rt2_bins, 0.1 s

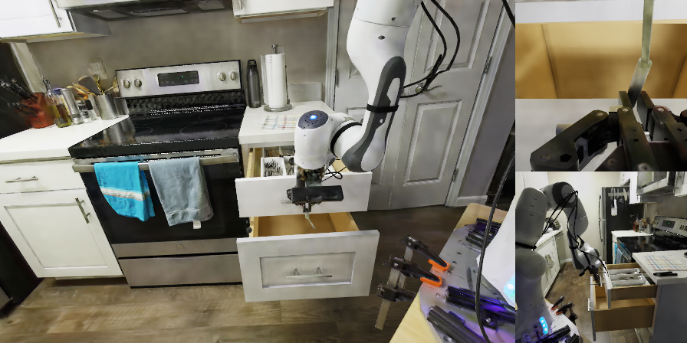R 491 50 -158, 20 -21 -96, 70 71 -1, 13. Camera 68 607 326, 69 -58 -44, -67 -74 -7

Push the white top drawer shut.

0 143 114 128 126 126 128 254
